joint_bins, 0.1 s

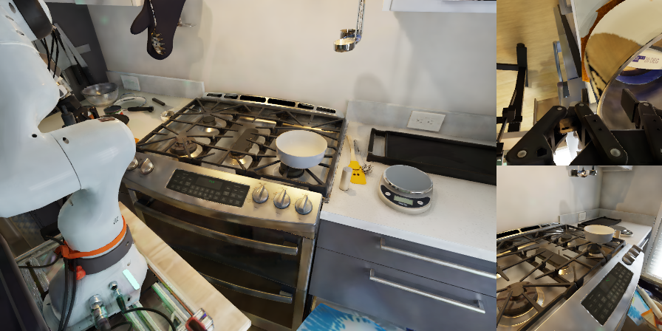R joints 91 38 -18 -93 -10 115 161, 214 588 94, 24 -32 -92, 96 21 18, 44. Camera -70 -522 633, 58 57 -59, 68 -73 -3

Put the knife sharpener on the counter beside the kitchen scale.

129 126 128 133 128 121 128 126
